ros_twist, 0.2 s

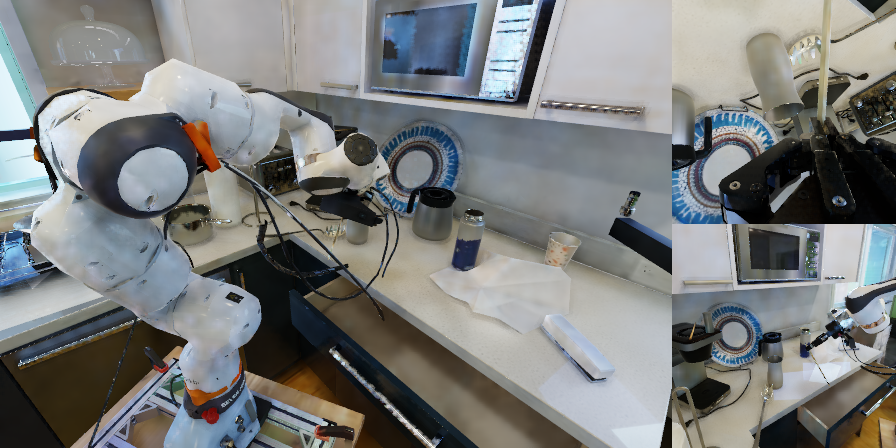R 517 -123 247, 71 30 -64, -16 95 27, 6. Camera -317 -402 626, 82 32 -47, 36 -93 0

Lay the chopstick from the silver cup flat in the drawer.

twist: {linear: {x: -0.099, y: -0.059, z: -0.075}, angular: {x: 0.21, y: 0.27, z: -0.37}}
gripper: {position: 0.000}
